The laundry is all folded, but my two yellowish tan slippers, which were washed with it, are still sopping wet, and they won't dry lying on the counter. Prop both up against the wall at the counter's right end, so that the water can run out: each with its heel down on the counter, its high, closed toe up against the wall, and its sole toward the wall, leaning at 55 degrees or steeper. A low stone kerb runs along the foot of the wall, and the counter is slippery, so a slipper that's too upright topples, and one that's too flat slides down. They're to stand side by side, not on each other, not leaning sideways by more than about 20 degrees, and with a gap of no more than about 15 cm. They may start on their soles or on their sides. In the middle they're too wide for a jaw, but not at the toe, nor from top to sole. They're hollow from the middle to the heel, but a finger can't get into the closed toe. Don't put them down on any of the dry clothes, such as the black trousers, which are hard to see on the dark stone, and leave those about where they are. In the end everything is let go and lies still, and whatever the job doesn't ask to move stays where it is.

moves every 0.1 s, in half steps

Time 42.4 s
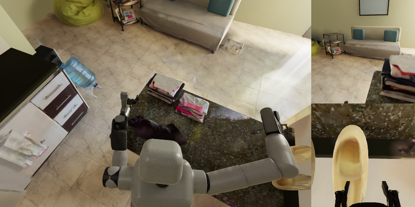C557 R706739336568567470539501592067e628668287 L460741425516526595599499484071e446767294

R499500498500502500506
hold
hold
hold
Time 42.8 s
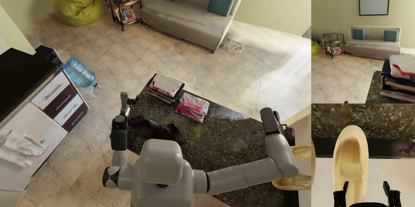C557 R706739336568567470540501592070e628668287 L460741425516526595599499484071e446767294

hold
hold
hold
hold
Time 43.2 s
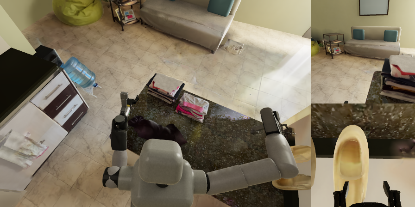C557 R706739336568567470540501592070e628669287 L460741425516526595599499484071e446767294

hold
hold
hold
hold
